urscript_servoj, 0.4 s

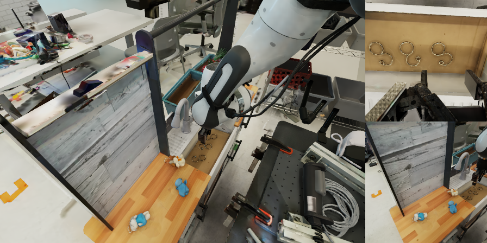R joints 4 51 -9 -112 23 163 -32, 573 -72 175, 2 -1 -100, -16 99 -1, 54. Camera 346 403 800, 42 -56 -71, -80 -60 0
servoj([0.0762, 0.8934, -0.1611, -1.9540, 0.3945, 2.8473, -0.5606])
rq_move(99)

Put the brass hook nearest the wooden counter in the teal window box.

servoj([0.0373, 1.0884, -0.1308, -1.7807, 0.3218, 2.8114, -0.6582])
